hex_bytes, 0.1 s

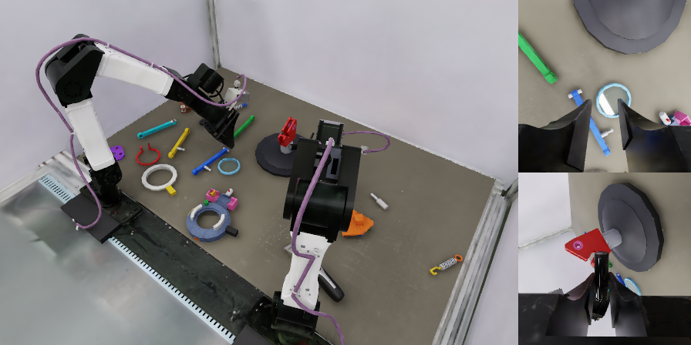R 117 656 709, 2 55 83, -11 83 -55, 18. L -95 698 790, 62 77 12, 44 -22 -87, 36. Camera 776, 0 73 68, 100 1 0

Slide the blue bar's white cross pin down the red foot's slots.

800800800800800800FFF7B17DE7E587F7947A4997
